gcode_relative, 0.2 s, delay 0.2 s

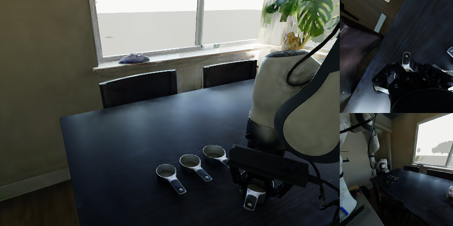R 456 141 60, -1 0 -100, 83 56 -1, 43. Camera 202 507 486, 79 -42 -45, -47 -88 0

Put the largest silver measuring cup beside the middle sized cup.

G91 G1 X0.3 Y0.0 Z-0.4 A0.0 B0.0 C0.0 S42.4
